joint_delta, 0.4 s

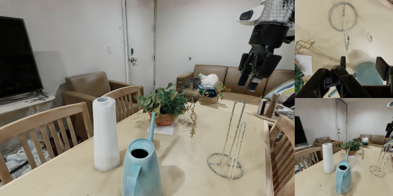R joints -18 -8 14 -134 13 130 -59, 510 -2 338, 10 13 -99, -70 71 3, 50. Camera 353 495 458, 75 -56 -35, -60 -80 0

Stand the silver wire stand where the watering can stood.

R488472487473502518516499
